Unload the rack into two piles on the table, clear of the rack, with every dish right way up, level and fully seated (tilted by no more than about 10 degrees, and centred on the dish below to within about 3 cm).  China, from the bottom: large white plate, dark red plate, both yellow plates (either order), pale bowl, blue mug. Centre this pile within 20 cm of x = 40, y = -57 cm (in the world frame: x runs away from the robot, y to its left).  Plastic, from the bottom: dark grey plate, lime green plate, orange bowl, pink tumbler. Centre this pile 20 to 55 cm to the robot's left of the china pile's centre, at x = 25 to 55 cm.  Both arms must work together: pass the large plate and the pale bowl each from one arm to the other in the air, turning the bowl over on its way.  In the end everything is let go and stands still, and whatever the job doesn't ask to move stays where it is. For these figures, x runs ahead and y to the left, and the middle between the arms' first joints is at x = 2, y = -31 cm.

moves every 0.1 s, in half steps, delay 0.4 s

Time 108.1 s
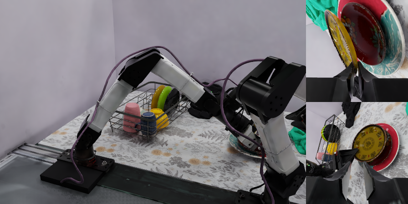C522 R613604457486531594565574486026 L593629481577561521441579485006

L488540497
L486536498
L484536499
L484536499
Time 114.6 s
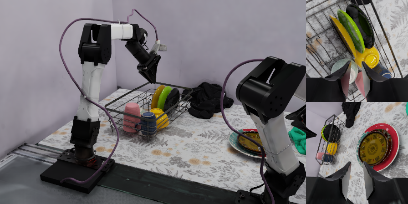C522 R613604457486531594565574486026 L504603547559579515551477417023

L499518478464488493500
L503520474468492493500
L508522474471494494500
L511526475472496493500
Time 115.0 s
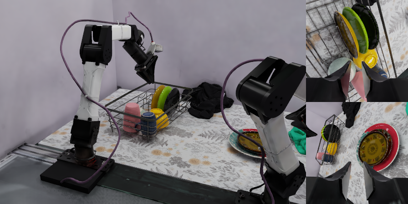C522 R613604457486531594565574486026 L502604550560579513560467427023

L511526475472496493500
L510524473475498494500
L506524471473500495500
L505524469473500495500
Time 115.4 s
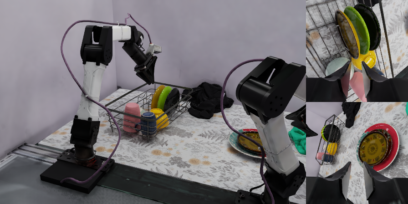C522 R613604457486531594565574486026 L502605551560579513562464431023

L503524470473500495500
L503524470473500495500
L503522470476500496500
L500516471479500499500
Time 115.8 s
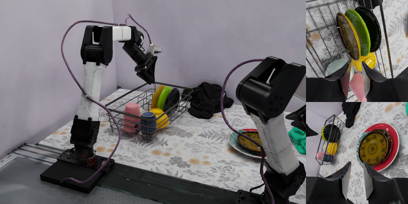C522 R613604457486531594565574486026 L502605552560579514563464431023

L497506479487500500500
L497500488494500501500
L496498497
hold
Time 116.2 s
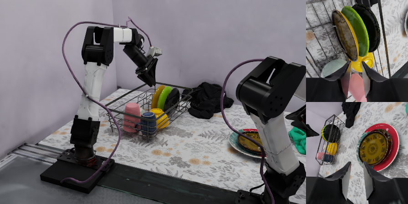C522 R613604457486531594565574486026 L504608550562578508562457434023

L497498504
L498498505
L498498505
L498498505
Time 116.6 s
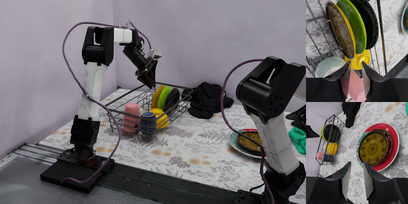C522 R613604457486531594565574486026 L503608547562578504562454437023

L498498505
L498498505
L498498505
L500498504
L511512506
L521522508
L525526506
L525536506
L526538503
L525538502
L521532501
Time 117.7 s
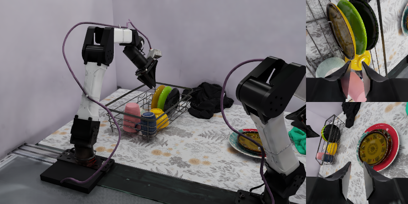C522 R613604457486531594565574486026 L504609548562578505562454436023

L518528500
L517526503
L518528500
L520530500
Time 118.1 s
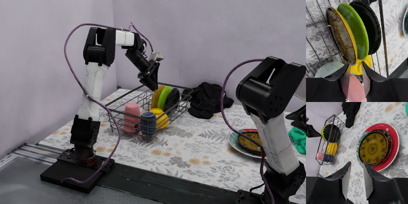C522 R613604457486531594565574486026 L506612549563578505562454437023

L516528497
L513522499
L508518498
L508516498
